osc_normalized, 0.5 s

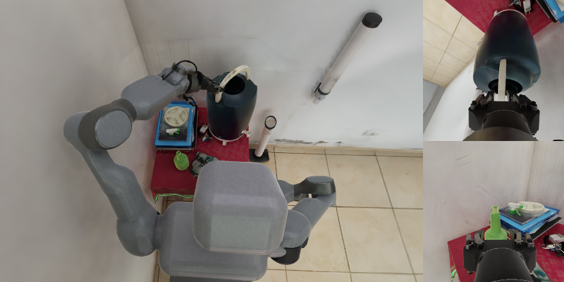R 372 134 159, 52 79 -31, 83 -55 -1, 64. L 620 -3 497, 44 -58 -68, 74 67 -10, 32. Camera -43 2 1305, 44 3 -90, 5 -100 0

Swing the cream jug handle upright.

[0.000, 0.000, 0.000, 0.000, 0.000, 0.000, -0.46, -0.058, 0.106, 0.294, 0.001, -0.003, 0.003, 0.31]
